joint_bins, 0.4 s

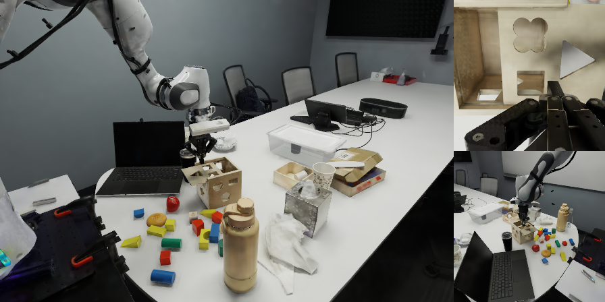R joints 10 36 -3 -112 0 149 -69, 606 83 170, 0 0 -100, -97 25 0, 0. Camera 122 -653 635, 57 69 -44, 77 -64 -1

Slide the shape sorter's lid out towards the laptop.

128 98 128 124 127 102 128 154
